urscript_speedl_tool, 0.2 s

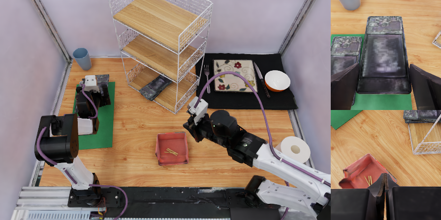R 57 758 381, -70 39 60, 65 0 76, 0. L -330 875 611, -7 25 96, 100 1 6, 75. Camera 971, -2 86 51, 100 2 0

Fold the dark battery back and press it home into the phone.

speedl(in_tool([0.003, 0.004, 0.002, 0.00, 0.00, 0.00]), a=5) # right
rq_move(255) # right
speedl(in_tool([-0.002, 0.001, 0.004, 0.00, 0.00, 0.00]), a=5) # left
rq_move(154) # left
